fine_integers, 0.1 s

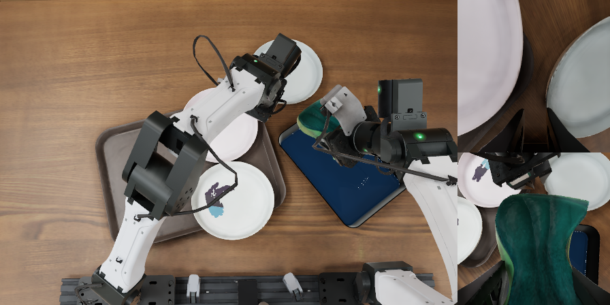R 299 -171 164, 41 40 -82, 68 -73 -1, 51. L 422 -56 51, 25 -14 -96, 83 -48 29, 22. Camera 32 24 890, 30 1 -95, -2 -100 -1
29932,-17065,16377,-26024,-10213,-8048,5127,42177,-5634,5077,24967,14463,2182,2222

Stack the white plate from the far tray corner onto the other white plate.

29943,-17064,16391,-26044,-10186,-8034,4726,41568,-1818,9441,24941,13383,2376,2266
